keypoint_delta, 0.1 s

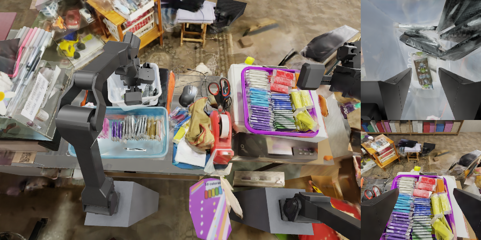R 393 432 327, 2 65 76, 100 0 -3, 86. L -165 682 417, 0 99 10, 11 10 -99, 42. Camera 790, 2 92 38, 100 -2 0

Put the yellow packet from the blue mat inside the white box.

R500500500 L500497499
